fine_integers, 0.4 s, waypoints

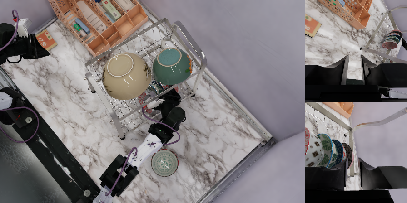R 543 -126 174, 48 85 -21, 63 -16 76, 26. L 250 324 241, 75 -5 -65, 41 -74 54, 35. Camera 222 -401 1592, 16 19 -97, 75 -66 0
54302,-12568,17363,-13211,-19611,-19052,2613,24953,32400,24075,24154,9091,10740,3481

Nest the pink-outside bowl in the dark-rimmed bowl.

55495,-11263,17660,-13426,-19994,-19133,2646,24972,32400,24094,24159,9070,10750,3550
